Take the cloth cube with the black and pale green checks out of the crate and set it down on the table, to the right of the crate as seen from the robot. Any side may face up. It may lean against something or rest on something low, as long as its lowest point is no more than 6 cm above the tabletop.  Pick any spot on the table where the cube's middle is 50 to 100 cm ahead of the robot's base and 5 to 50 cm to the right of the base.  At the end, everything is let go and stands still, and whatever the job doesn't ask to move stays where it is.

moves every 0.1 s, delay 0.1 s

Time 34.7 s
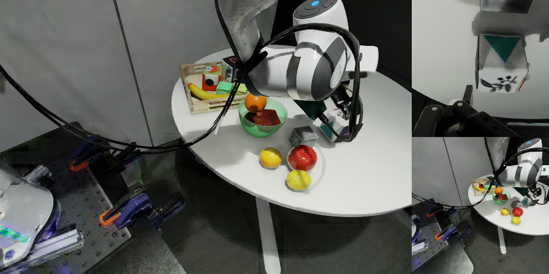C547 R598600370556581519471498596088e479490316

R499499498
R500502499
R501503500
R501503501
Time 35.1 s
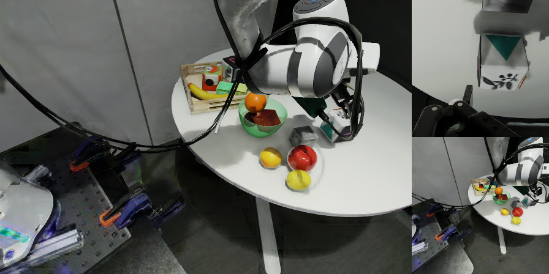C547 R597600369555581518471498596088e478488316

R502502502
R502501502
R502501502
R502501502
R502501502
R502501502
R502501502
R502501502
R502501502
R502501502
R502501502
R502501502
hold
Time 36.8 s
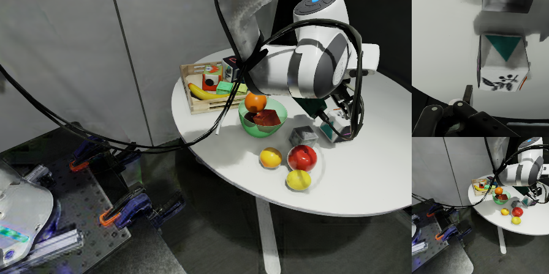C547 R598600369556581518471498596088e479489316

hold
hold
hold
hold
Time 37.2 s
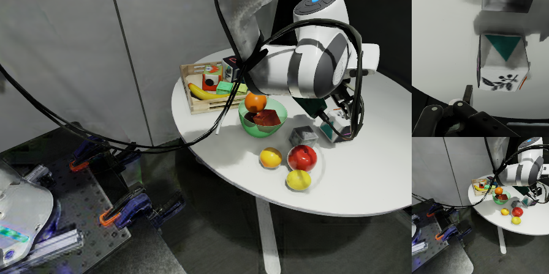C547 R598600369556581518471498596088e479489316

hold
hold
hold
hold
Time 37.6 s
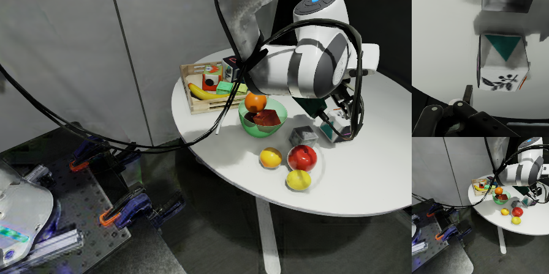C547 R598600369556581518471498596088e479489316

hold
hold
hold
hold
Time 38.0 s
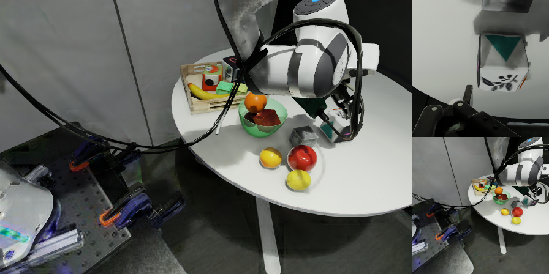C547 R598600369556581518471498596088e479489316

done
